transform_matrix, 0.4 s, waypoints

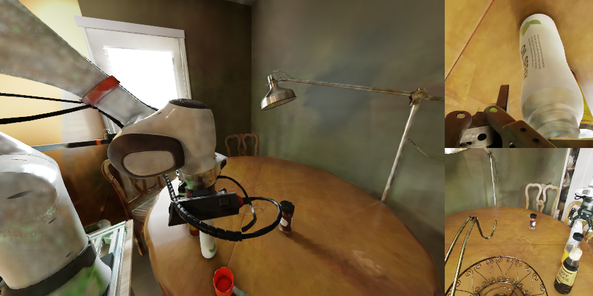R 334 -91 155, 10 24 -97, -92 40 1, 79. Camera 221 -398 466, 52 81 -27, 83 -55 -6
matrix: -0.389 -0.916 0.096 0.334 -0.885 0.401 0.235 -0.091 -0.254 0.007 -0.967 0.155; gripper: 0.079

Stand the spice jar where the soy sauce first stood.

matrix: -0.387 -0.916 0.102 0.347 -0.887 0.401 0.231 -0.095 -0.253 -0.001 -0.968 0.241
